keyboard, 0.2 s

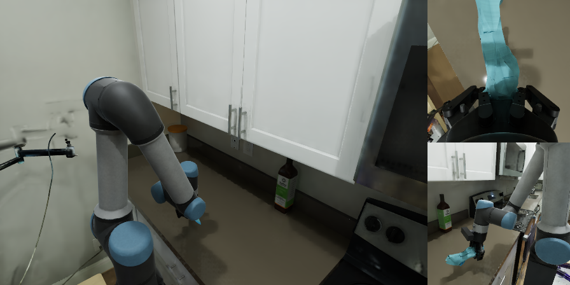R -110 753 887, -4 98 19, 98 0 21, 0. Camera 828, 0 40 92, 100 0 0

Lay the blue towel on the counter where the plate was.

> x1
